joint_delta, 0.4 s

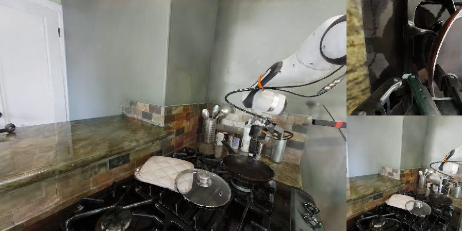R joints -25 23 -28 -108 29 104 -66, 390 -353 81, 0 47 -88, 1 88 47, 29. Camera 294 402 400, 60 -78 -19, -78 -62 7

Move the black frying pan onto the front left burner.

R506487499481499513500471
